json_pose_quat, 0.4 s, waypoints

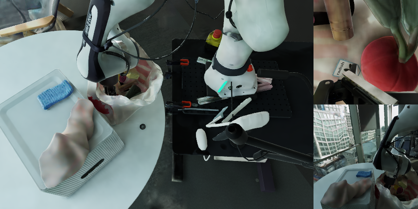R 460 139 32, 8 32 -94, -42 87 26, 88. Camera 243 514 777, 3 -45 -89, -100 -7 0
{"arm": {"position": [0.460, 0.139, 0.032], "rotation": [0.076, -0.207, 0.964, 0.150], "gripper": 0.088}}

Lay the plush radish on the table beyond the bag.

{"arm": {"position": [0.460, 0.140, 0.033], "rotation": [0.074, -0.207, 0.964, 0.151], "gripper": 0.048}}
